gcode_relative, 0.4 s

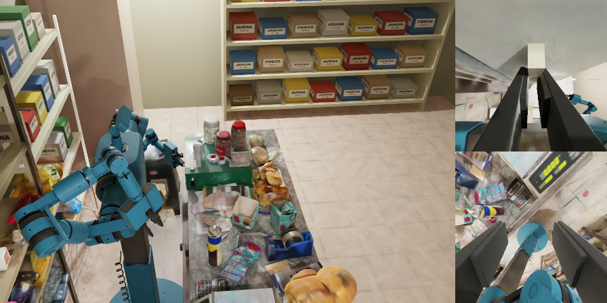R 183 -494 459, 28 1 -96, -67 -72 -20, 43. L 258 407 59, 57 -82 0, 0 0 100, 8. Camera 341 -1552 1530, 8 81 -58, 100 -9 0

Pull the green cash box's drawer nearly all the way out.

T1 G91 G1 X0.0 Y0.0 Z0.0 A0.0 B0.0 C0.0 S42.2
T2 G91 G1 X-21.5 Y0.1 Z0.1 A0.0 B0.0 C0.0 S0.0
